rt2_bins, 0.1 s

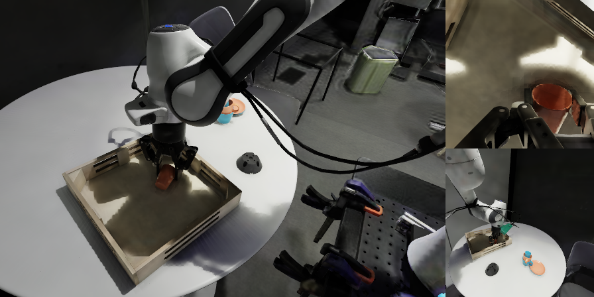R 621 84 21, -4 13 -99, -96 -28 1, 40. Camera 323 442 542, 30 -67 -68, -87 -48 10

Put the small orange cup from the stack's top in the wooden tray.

0 128 128 128 128 129 128 80
